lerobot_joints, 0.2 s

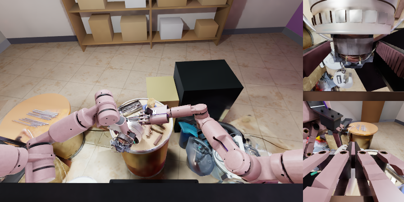R joints -66 121 127 -52 40 73 -114, 461 108 174, 8 93 -37, 100 -9 0, 0. L joints -113 -105 140 -94 -10 108 -45, 400 148 108, 8 -4 -100, -42 -91 0, 81. Torso joints 18. Base. Camera 62 1 779, 65 1 -76, 0 -100 -1
{"right_j1.pos": -66.0, "right_j2.pos": 121.3, "right_j3.pos": 127.1, "right_j4.pos": -52.1, "right_j5.pos": 40.0, "right_j6.pos": 73.0, "right_j7.pos": -113.7, "right_grip.pos": 0, "left_j1.pos": -113.4, "left_j2.pos": -104.9, "left_j3.pos": 140.2, "left_j4.pos": -94.3, "left_j5.pos": -9.5, "left_j6.pos": 107.9, "left_j7.pos": -45.2, "left_grip.pos": 100, "t1.pos": 18.4, "forward.pos": 0.0, "left.pos": 0.0, "turn_left.pos": 0.0}

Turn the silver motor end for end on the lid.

{"right_j1.pos": -66.0, "right_j2.pos": 121.3, "right_j3.pos": 127.1, "right_j4.pos": -52.0, "right_j5.pos": 40.0, "right_j6.pos": 72.8, "right_j7.pos": -113.7, "right_grip.pos": 0, "left_j1.pos": -113.2, "left_j2.pos": -104.7, "left_j3.pos": 140.2, "left_j4.pos": -93.4, "left_j5.pos": -9.5, "left_j6.pos": 107.6, "left_j7.pos": -45.0, "left_grip.pos": 100, "t1.pos": 18.4, "forward.pos": -0.2, "left.pos": 0.2, "turn_left.pos": 0.0}
